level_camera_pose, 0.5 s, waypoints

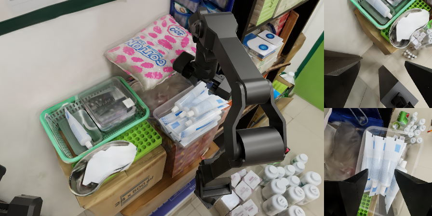R 125 484 450, 10 97 21, 78 6 -62, 50. L -299 457 111, 4 91 42, 99 0 -11, 86. Camera 657, 0 79 61, 100 0 0
R531621363510597521578506438050 L425614278504591542599500489086

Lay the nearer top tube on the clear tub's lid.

R543625363516598513560500420049 L425614278505591542599500488086
